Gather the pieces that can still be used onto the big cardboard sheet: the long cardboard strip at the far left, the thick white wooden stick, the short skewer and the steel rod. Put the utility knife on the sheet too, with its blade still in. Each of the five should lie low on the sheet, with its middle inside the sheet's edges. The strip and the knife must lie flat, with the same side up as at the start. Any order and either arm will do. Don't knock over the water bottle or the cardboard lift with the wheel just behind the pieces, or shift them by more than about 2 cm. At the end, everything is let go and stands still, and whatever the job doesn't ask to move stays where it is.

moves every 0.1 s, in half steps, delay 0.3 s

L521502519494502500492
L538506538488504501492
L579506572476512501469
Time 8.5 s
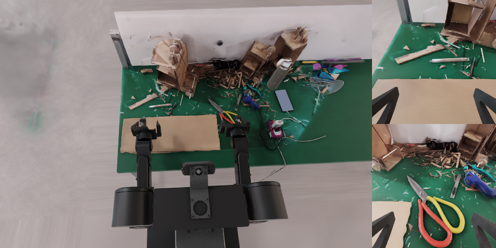C566 R561753368496539592600498506100e579763253 L450754364497539592600499504099e443764249

L602518591462516502474
L611524601456520504460
L611536599450522504469
L600548593452520506482
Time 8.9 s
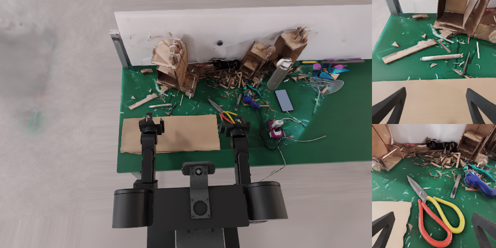C566 R561753368496539592600498506100e579763253 L465756376503558581600501496058e449761267

L592556586454518506500e520440635
L571562565462514504500e509444605
L549562554472510507500
L524554533480504505500
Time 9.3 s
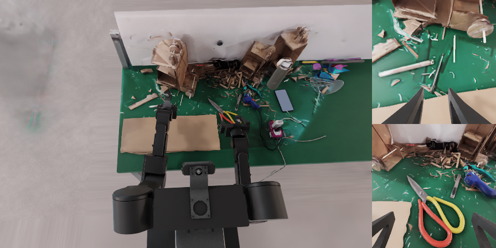C566 R561753368496539592600498506100e579763253 L483762392511578562599499484032e454755291

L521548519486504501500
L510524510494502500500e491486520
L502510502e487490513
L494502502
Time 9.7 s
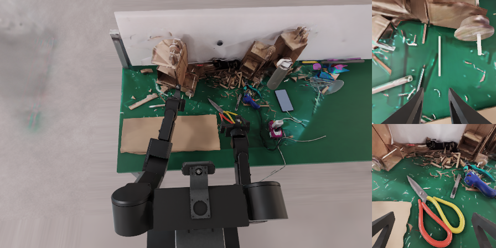C566 R561753368496539592600498506100e579763253 L490770400511585551598500479032e456748303

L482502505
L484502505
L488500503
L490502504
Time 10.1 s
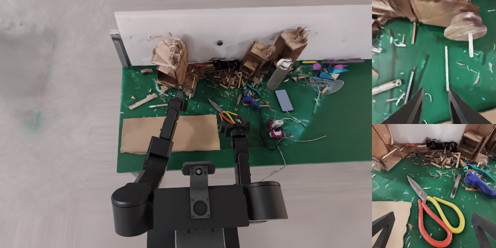C566 R561753368496539592600498506100e579763253 L492772400512586549597499478032e456747305

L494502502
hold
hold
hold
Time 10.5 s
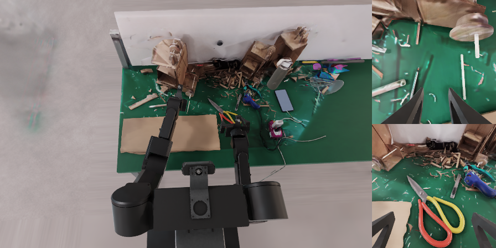C566 R561753368496539592600498506100e579763253 L491772400511586549598500478032e456747305

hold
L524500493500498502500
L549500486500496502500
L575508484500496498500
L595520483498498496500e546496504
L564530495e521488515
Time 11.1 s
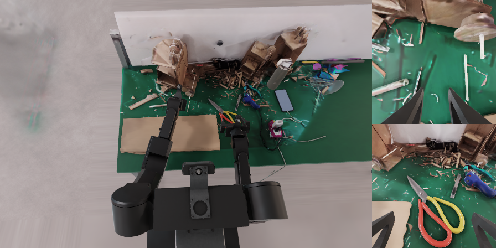C566 R561753368496539592600498506100e579763253 L491771400508586550598502482032e457747306

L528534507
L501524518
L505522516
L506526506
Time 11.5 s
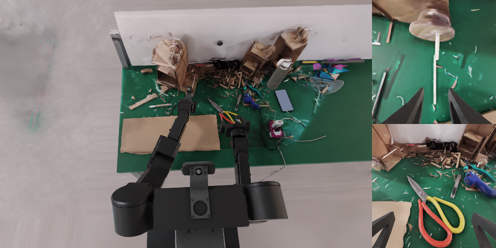C566 R561753368496539592600498506100e579763253 L503776399509586550598500482032e462745307

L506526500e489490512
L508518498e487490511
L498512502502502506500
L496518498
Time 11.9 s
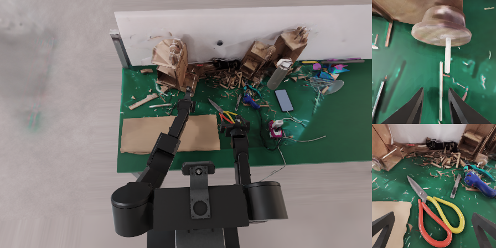C566 R561753368496539592600498506100e579763253 L504780402510587549599498483032e462743310

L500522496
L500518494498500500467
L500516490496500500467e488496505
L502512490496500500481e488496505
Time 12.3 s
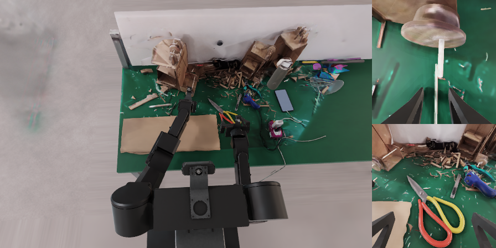C566 R561753368496539592600498506100e579763253 L504780403509586551599500483032e461742311

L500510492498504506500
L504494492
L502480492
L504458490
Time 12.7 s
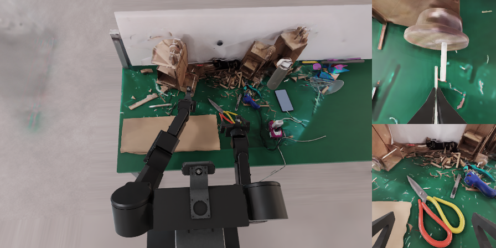C566 R561753368496539592600498506100e579763253 L504780403509586551599499483002e459741312

L504440492
L507440482506502498498
L509450470506502498498e474508491
L507470478506502498498e478506493
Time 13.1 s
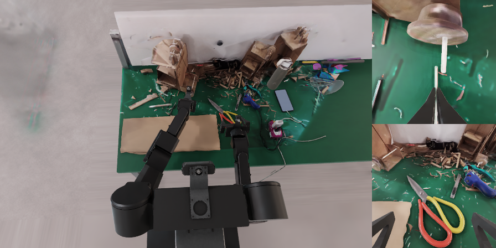C566 R561753368496539592600498506100e579763253 L503776401508588547599500483002e458741313

L505492486
L506502490
L508502490
L508502490
